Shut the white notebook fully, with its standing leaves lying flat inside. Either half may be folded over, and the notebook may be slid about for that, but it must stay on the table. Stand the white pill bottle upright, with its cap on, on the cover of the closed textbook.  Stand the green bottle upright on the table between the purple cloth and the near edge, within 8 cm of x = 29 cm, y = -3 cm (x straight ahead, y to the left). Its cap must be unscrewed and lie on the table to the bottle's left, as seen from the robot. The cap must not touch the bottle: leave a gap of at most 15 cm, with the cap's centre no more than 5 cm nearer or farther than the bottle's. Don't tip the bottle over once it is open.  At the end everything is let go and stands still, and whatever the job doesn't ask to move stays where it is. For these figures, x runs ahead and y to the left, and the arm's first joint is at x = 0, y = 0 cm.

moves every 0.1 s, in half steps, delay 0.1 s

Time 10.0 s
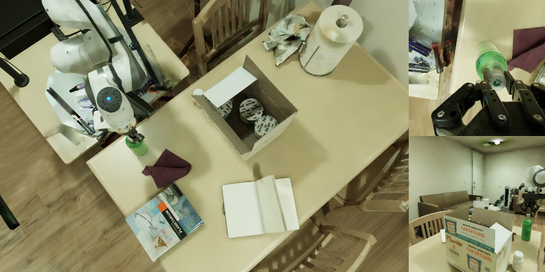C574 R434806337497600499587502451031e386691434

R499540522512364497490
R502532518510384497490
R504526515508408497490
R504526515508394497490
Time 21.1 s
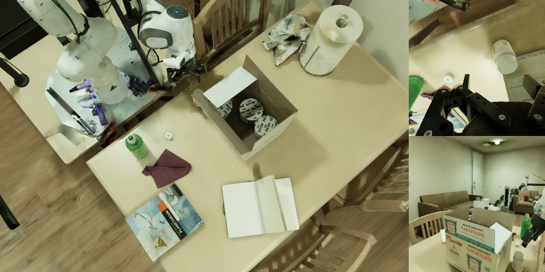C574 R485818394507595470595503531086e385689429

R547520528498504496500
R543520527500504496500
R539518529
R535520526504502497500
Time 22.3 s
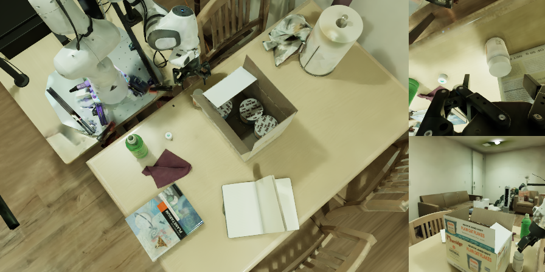C574 R490823395509593464596501527086e396688430

R520504521508498501500
R512504516
R507504509
hold
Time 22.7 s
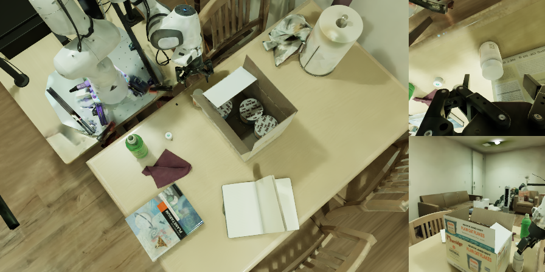C574 R493824398509594467596500527086e398688428

hold
R498498496
R497498496
R497498496
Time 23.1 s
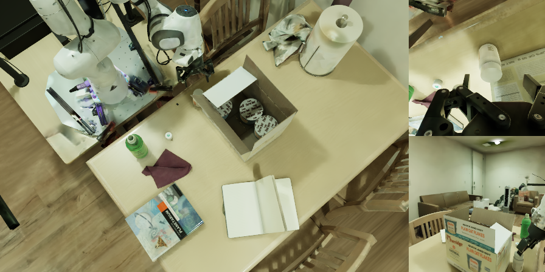C574 R493824398509594468596500527086e398687428

R497498496
R497498496
R497498496
R497498496
R497498496
R497498496
R497498496
R496498498
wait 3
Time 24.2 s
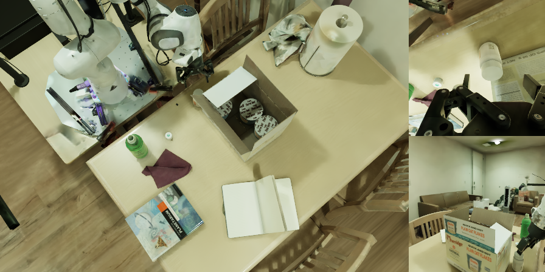C574 R493824397509594467596500528086e399687428

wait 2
R502518498
R503536490
R506550487500502500494
R508562487504504498494
R509562493506506499494
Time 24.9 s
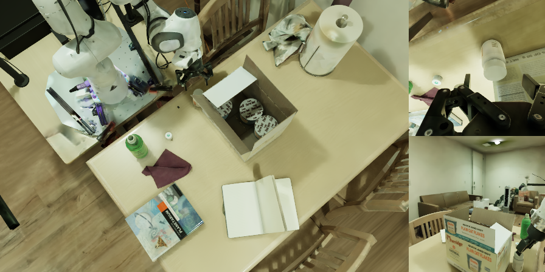C574 R492828394509593464595502530080e403688428

R512558499508506497500
R513542508510506497500
R517534510510506497500
R519528510508506497500
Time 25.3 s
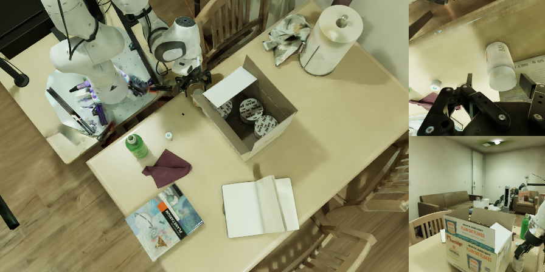C574 R491835392508593464595503530077e412688426

R521522511509506495500
R521518511509506495500
R521516511509506495500
R521516511507506495500
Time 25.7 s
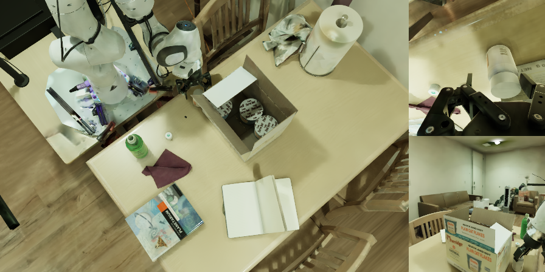C574 R491839391508593465596503529077e417689425

R521514511507504495495
R521514509507504495495e529502479
R521506509505504495460
R521502509505506495460
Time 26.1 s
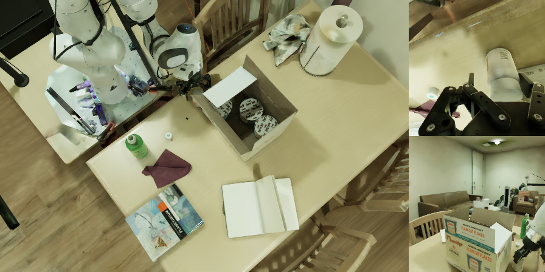C574 R491842391508593465595503530069e420689424

R521496511505506495460
R521496513505506495460
R519496512505504495460
R519496512505504495460
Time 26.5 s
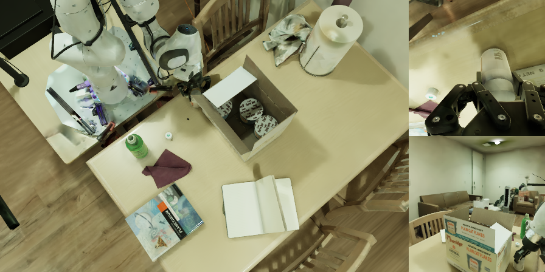C574 R492842391508593465596503529051e421689424

R517496510507504495460
R513496510504504497490
R507498505
R502500504
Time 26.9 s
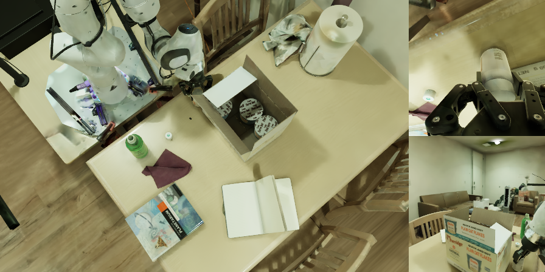C574 R494841392509594467596500527051e422689423

hold
hold
hold
hold
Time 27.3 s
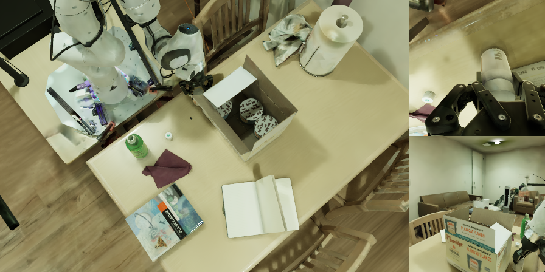C574 R494841392509594467596500527051e421689422

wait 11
R500474504
R497448508
R496408520e382480510
R490380533e342486527
R478354534506504501490e303498545
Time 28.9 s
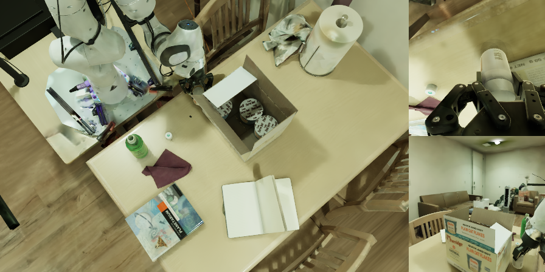C574 R494835392509593465597501526051e412688423

R468326528506506501490e273514557
R475348525504504497490e302518551
R455346509505514495490e294534554
R433358486503526494490
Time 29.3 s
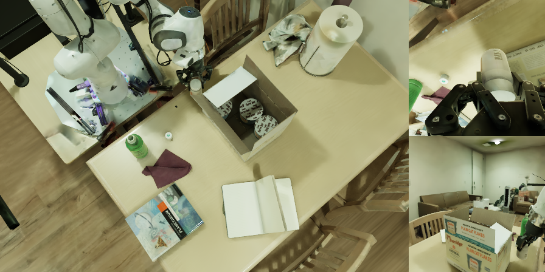C574 R491816395504594466598502519051e392688428

R411374457500538496490
R400388442502544496490
R407412436502540496490
R417434438505534495490
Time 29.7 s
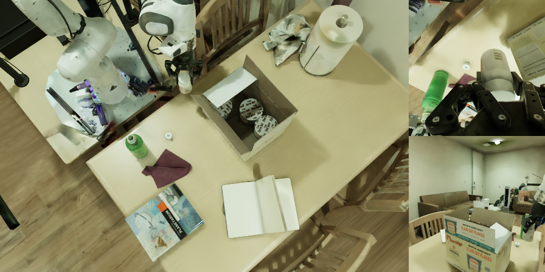C574 R478798387497593463600502497051e371695435

R427450441507530495490
R447470457506522497490
R456482448506518497490
R459490437506514499490
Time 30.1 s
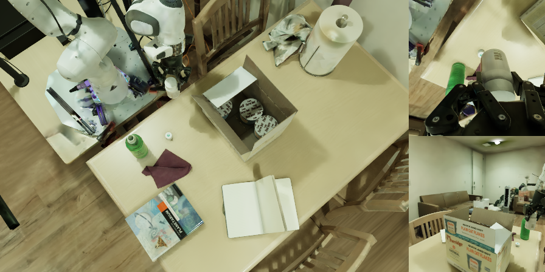C574 R469792379494593464598500482051e363701439

R457494420506514501490
R466496433506508501490
R470502430506504501490
R475508424504502500490
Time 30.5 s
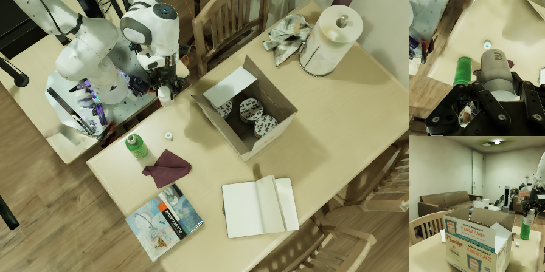C574 R464791369491593466597500474051e364703442

R478514413
R487516428504498498490
R491524424
R496530419506496499490
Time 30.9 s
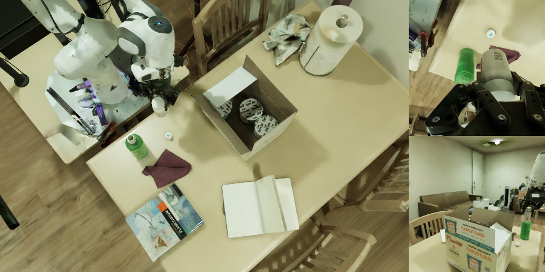C574 R460792358490593465596500471051e369701443

R497536409506494501490
R499532427506494501490
R499536425506494501490
R500536419506494499490
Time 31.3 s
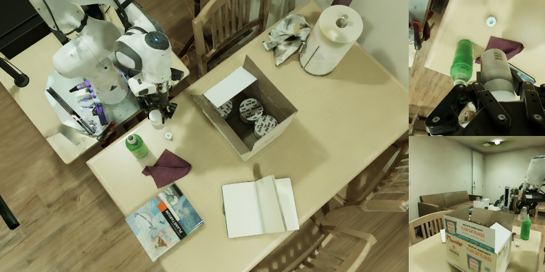C574 R458795347489593465596500471051e376697441

R499536407506494499490
R501530424506494499490
R501530422506494499490
R504530416506494499490
